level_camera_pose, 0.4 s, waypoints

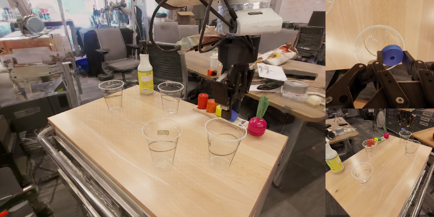R 152 211 372, 3 100 -6, 74 2 68, 36. Camera 355, -1 47 88, 100 2 0
R538553343503600494574502568036

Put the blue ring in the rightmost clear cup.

R537553340500600500574500567026
